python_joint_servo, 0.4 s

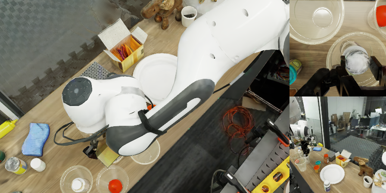R joints -10 54 46 -101 -42 126 53, 524 330 102, -15 0 -99, -2 100 0, 39. Camera 289 415 989, 29 -29 -91, -71 -71 0
arm.servo_j([-0.180, 0.940, 0.810, -1.756, -0.741, 2.196, 0.927])
arm.gripper.move(0.039)

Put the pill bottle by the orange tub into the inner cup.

arm.servo_j([-0.178, 0.940, 0.804, -1.762, -0.752, 2.217, 0.946])
arm.gripper.move(0.000)
